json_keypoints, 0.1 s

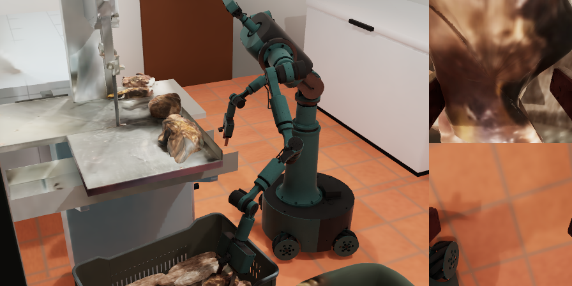R 406 -419 -16, 16 -2 -99, -2 -100 2, 86. L 564 908 132, 35 19 -92, 47 -88 0, 63. Base. Camera 737 2295 1410, -9 -88 -47, -100 10 0
{"right": {"points": [386.4, -416.5, 102.4, 406.9, -366.5, -17.1, 404.9, -472.4, -14.9]}, "left": {"points": [521.8, 886.2, 241.7, 583.2, 871.9, 131.5, 544.6, 944.9, 131.5]}, "base": [0.0, 0.0, 0.000]}

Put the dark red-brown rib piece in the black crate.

{"right": {"points": [386.6, -416.4, 102.3, 407.1, -366.4, -17.3, 405.1, -472.3, -15.0]}, "left": {"points": [523.4, 885.9, 237.4, 590.4, 861.4, 127.3, 540.7, 955.0, 127.3]}, "base": [-0.1, 0.0, 0.000]}
